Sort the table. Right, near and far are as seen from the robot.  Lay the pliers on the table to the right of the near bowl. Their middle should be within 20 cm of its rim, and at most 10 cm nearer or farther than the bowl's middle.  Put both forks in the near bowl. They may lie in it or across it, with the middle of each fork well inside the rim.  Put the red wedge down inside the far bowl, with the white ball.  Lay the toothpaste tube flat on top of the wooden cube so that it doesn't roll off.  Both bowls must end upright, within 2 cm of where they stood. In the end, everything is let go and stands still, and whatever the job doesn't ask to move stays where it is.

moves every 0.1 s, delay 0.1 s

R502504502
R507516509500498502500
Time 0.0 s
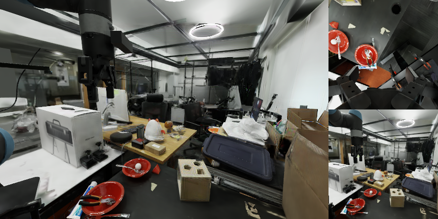C511 R459514336501600500499500400085

R513535520499495505500
R518560533499492508500
R519587546498489512500
R514613557498486515500
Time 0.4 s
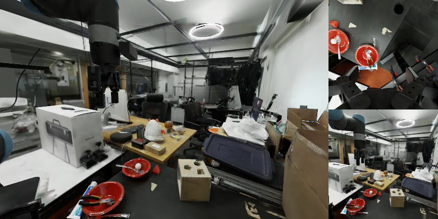C511 R463523342497600499503499400085

R508596546498489512500
R497612550497487514500
R483628550496486515500
R482605539497488512500
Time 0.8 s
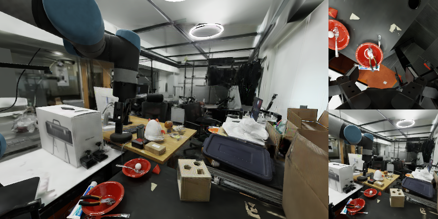C511 R466548354486599497514498401085

R467622539496487514500
R452632535495486515500
R457607526496489512500
R443616521495488513500
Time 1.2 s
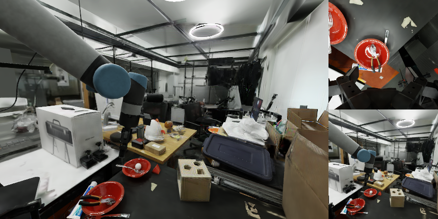C511 R459577364476597491525497403085

R433617513494487514500
R443592507495490511500
R436593501495489511500
R436585495495490510500
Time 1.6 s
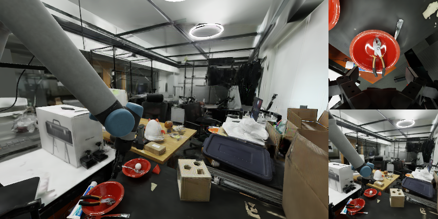C511 R445602368468594485534496406085

R438577491495491510500
R448562490496493508500
R462542491497495506500
R475525493498497504500
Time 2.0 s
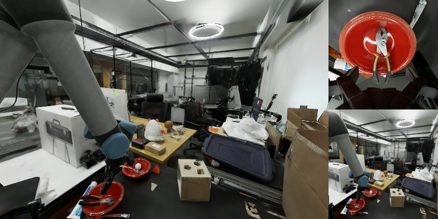C511 R433619366463591479541496409085

R485514495499498502500
R491507497
R494504497
R495503497
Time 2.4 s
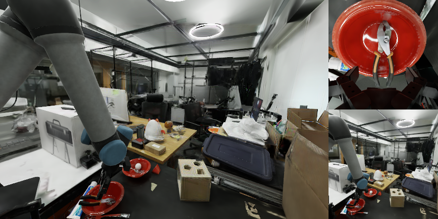C511 R430622366463590478542496409085

R496502498
R497501498
R498500499
hold
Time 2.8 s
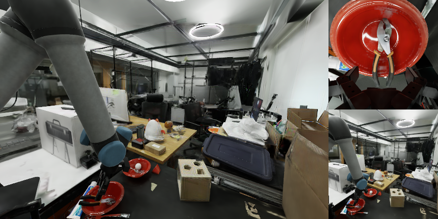C511 R429622365462590478542496409085

hold
hold
hold
R500504499500500500475
R498509498500500500475
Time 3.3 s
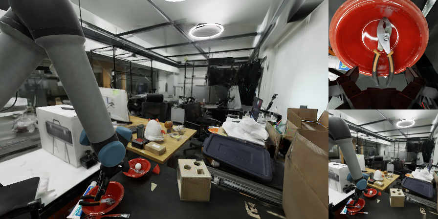C511 R429622365462590478542496409085

R496514497500500500475
R495518495
R494520495500500500485
R493521494
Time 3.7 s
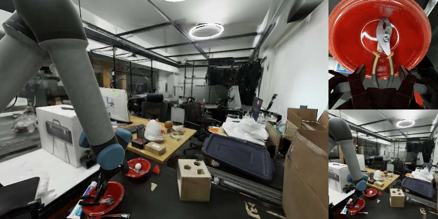C511 R428626364462590478542496410060

R494518495
R494515496
R496511497
R497508498
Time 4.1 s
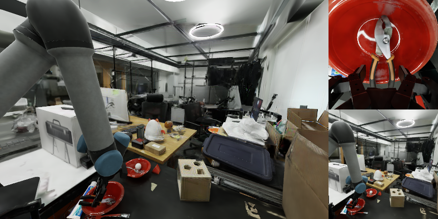C511 R426630363462590478542496410060

R498505499500500500493
R499503499500500500493
R499501500500500500460
R500501500500501500460
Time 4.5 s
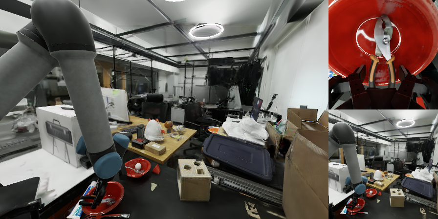C511 R426631363462590478542496410056

R500501500500501500460
R500500500500500500460
R500500500500500500460
R500500500500500500460
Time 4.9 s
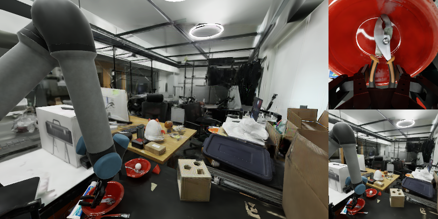C511 R426631363462590478542496409047

R500500500500500500460
hold
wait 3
R501488499
R501477499
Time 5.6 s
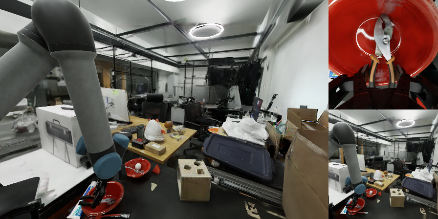C511 R426631363462590478542496409047

R514462491502500496490
R526451485504500492490
R540447477506500488490
R550446471508501485490
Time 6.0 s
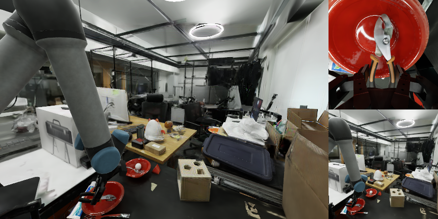C511 R429622361465591480542496409047

R550453471508501486490
R547460473507501487490
R534472480505500490490
R523481487503500493490
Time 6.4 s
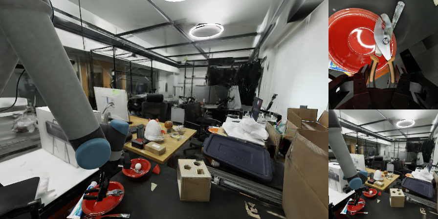C511 R440611354475596486541497409047

R513489493502500496490
R508494496
R505496498
R503497499
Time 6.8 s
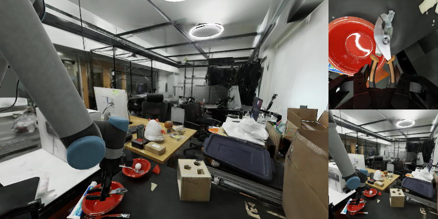C511 R443609353478597487541497409047

R502498499
R501498500
hold
hold
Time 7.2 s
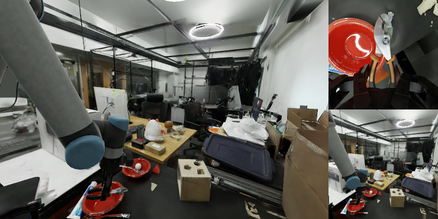C511 R444609353478597488541498409047

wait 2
R502503500
R510510498501500499490
R522519495503500497490
R535530490505500494490
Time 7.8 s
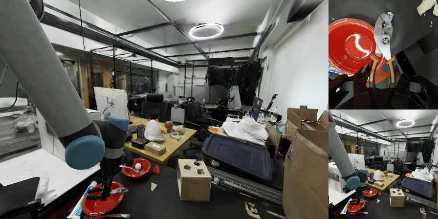C511 R445610352479597488541498409047

R547539484506500492490
R553546477507500490490
R556550471507501489490
R555551466507501488490
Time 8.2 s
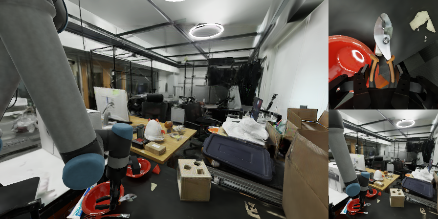C511 R456619349486599494541500409047

R551549463506501488490
R544544462505500488490
R535536466503500490490
R524527473502500492490
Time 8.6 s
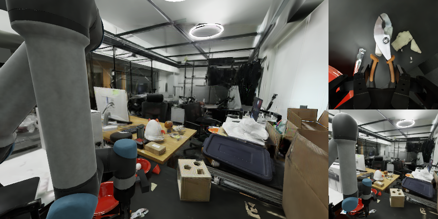C511 R469630341496600499540501408047

R515518481501500495490
R507511489
R503506494
R500504497
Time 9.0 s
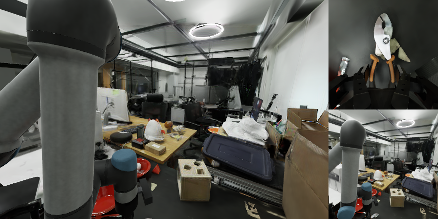C511 R473634336500600500540500408047

R499503498
R499502499
R499502499
hold
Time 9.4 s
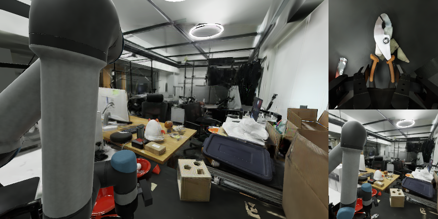C511 R473634336500600500540500408047

hold
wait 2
R500502500
R500505500
R500508500
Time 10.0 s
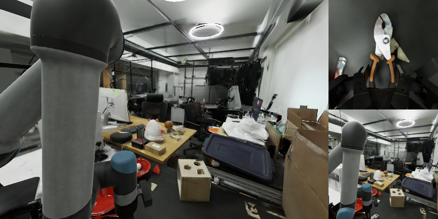C511 R472635336500600500540500408047

R501510500
R501511500
R502510501
R502508501
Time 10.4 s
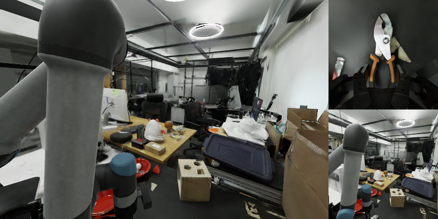C511 R472637336500600500540500408047

R503507501
R503504501500500500514
R503503501500500500513
R503501501500500500513
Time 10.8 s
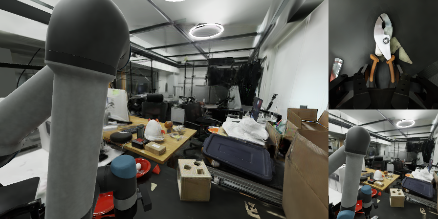C511 R472639336500600500540500408047

R502500501500500500513
R502500501500500500513
hold
hold
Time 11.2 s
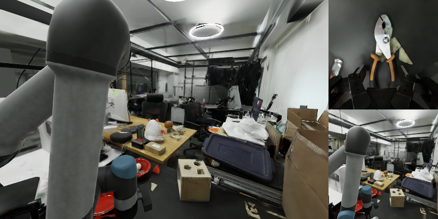C511 R472639336499600500540500408060

hold
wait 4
R499485501
R498471503
R494462510500503499474
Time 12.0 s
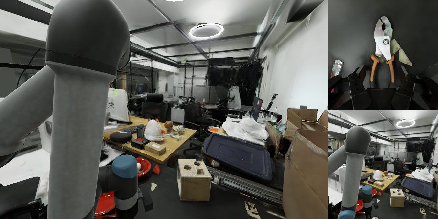C511 R473637336500600500540500408060

R490458517500507500474
R490467516500506500474
R492478512500505500490
R494488507500503500484
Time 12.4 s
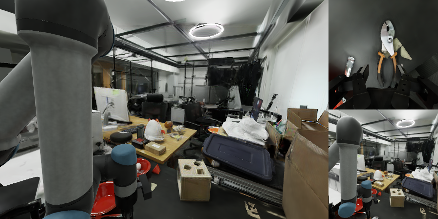C511 R471628340500600500536500407035

R496494503
R497497501
R497499500
R498500500
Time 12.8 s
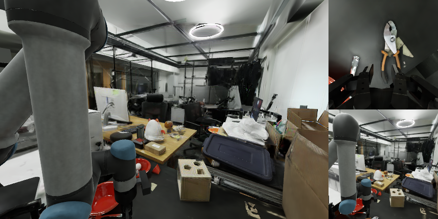C511 R471627341500600500535500406034

R498500499
hold
hold
hold
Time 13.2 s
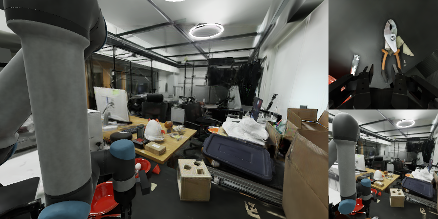C511 R470627340500600500535500406034

R500501504500502500500
R496504513500506500500
R491509525500513500500
R485513537500519500500
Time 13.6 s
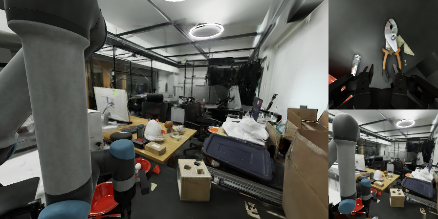C511 R469627342500600500532500405034

R480517545500523500500
R478517546500523500500
R480515539500519500500
R486511528500514500500
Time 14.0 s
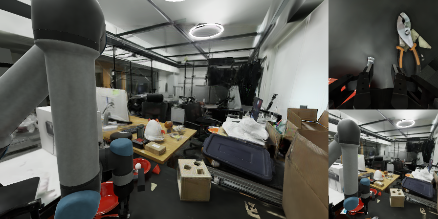C511 R464630352500600500515500401034

R491508517500508500500
R496505510500504500500
R498503505
R500502503
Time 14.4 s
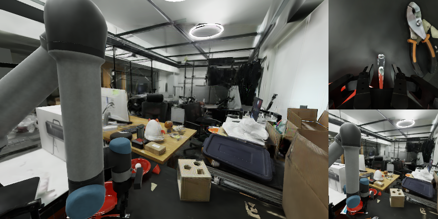C511 R462632356500600500508500400034

R501502502
R501502501
hold
hold
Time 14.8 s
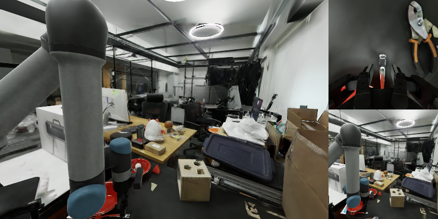C511 R462632356500600500508500400034

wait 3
R501505500
R502517500
R503523500
R502521500
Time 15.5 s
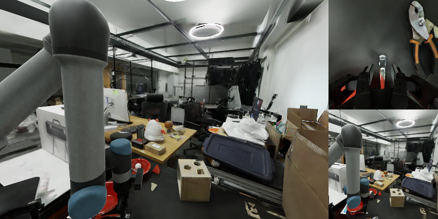C511 R462635356500600500508500400034

R502515499
R501509499
R501504499
hold
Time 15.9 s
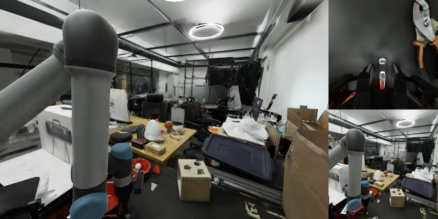C511 R463638356500600500508500400034

hold
R501500500500499500466
R500500500500499500466
R500500500500499500466
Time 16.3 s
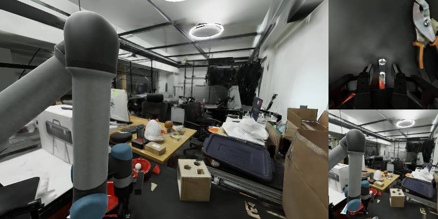C511 R463638356500600500508500400034

hold
R500500500500500500476
R499498500500500500485
R499498500500500500485
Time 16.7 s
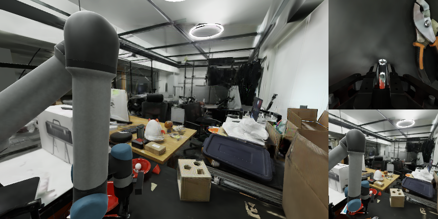C511 R463638356500600500509500400015

R499498500500500500485
R499498500
R499498500
R499498500
hold
R500494491
R501489483
R502484474
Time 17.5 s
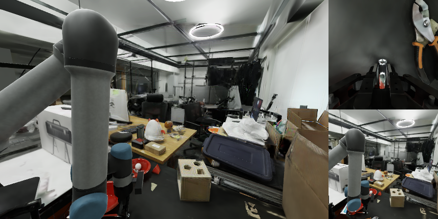C511 R463637355500600500509500400015

R503481469
R503478466
R503476465
R502465474
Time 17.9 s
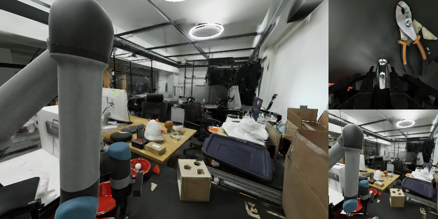C511 R463632348500600499509500400015

R501453483
R495446507502494497490
R490441528503489495490
R485441545505484494490
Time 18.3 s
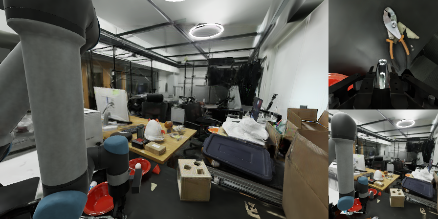C511 R463621345501600500511500401015

R482442557505481493490
R482450556505482493490
R484457551505483494490
R489470537504488495490
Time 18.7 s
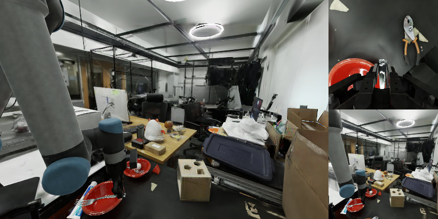C511 R459608358506600505526503403015

R494480525502492497490
R497489514501496498490
R500494508
R501497505
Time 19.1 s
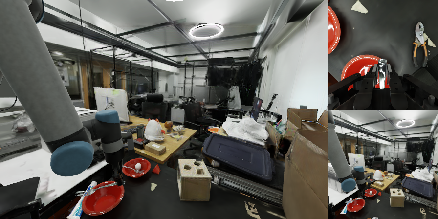C511 R457604363508599507532504405015

R502499503
R502499502
hold
hold
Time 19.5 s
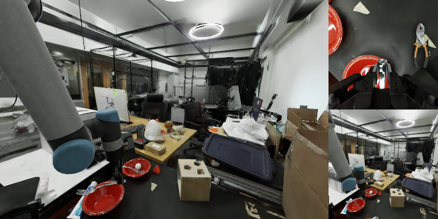C511 R457603364508599507532504405015

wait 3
R500503503501497499490
R500507512503491497490
R499513525506481494490
R496518540509470490490
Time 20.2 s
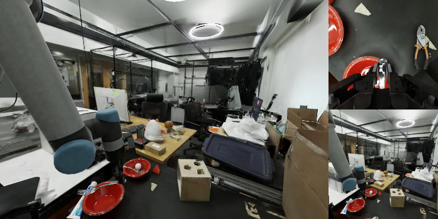C511 R458604366510599509536505407015

R492523552512460487490
R486525560513453483490
R481525562514450481490
R476523558513451480490
